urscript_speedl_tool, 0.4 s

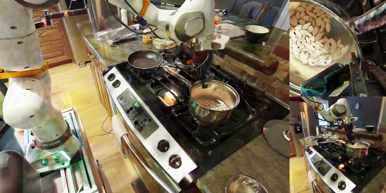R 254 453 559, 24 96 -14, -14 18 97, 7. Camera 802, 0 68 73, 100 0 0

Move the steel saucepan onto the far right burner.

speedl(in_tool([0.000, -0.001, -0.004, 0.00, 0.00, 0.00]), a=5)
rq_move(255)
